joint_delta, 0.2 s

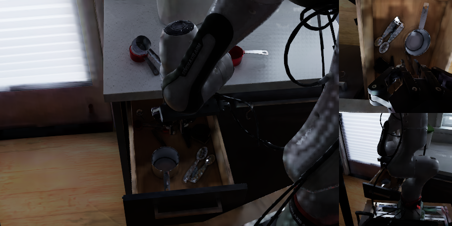R joints 6 8 14 -152 -8 161 39, 391 155 -34, 0 0 -100, 22 98 0, 28. Camera -284 467 829, 63 -27 -73, -40 -92 0

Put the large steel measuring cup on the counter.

R536520490490464525614499
